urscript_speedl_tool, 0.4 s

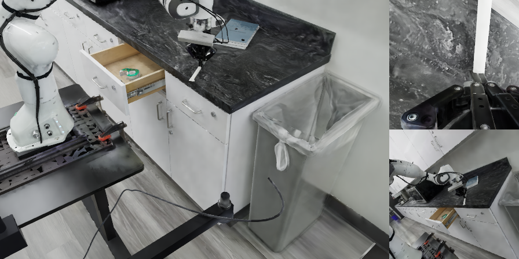R 26 740 1282, 1 100 1, -94 0 33, 3. Camera 762, 0 65 76, 100 0 0

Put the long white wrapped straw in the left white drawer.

speedl(in_tool([-0.019, 0.215, -0.091, -0.10, 0.11, -0.52]), a=5)
rq_move(254)
